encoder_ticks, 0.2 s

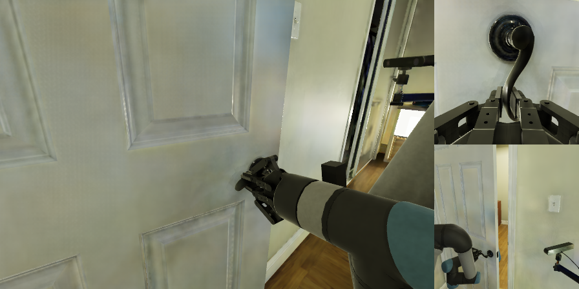R joints -163 -42 116 -239 -126 95, 618 179 143, 92 -34 -20, -21 1 -98, 11. Camera 407 526 357, 62 -71 -32, -75 -66 1
196,1570,3363,-671,609,3130,11

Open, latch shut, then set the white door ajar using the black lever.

174,1575,3352,-668,648,3117,0
